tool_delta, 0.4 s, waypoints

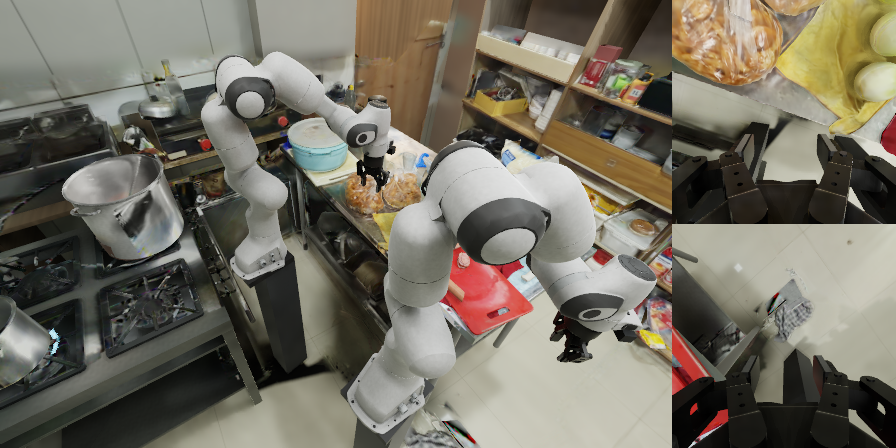R 592 818 414, 0 100 0, -14 0 -99, 48. L 138 752 1049, 0 100 2, 78 2 -62, 57. Camera 976, 0 67 74, 100 0 0

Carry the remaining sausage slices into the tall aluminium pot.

R500500500500500500500 L533721549498499492500
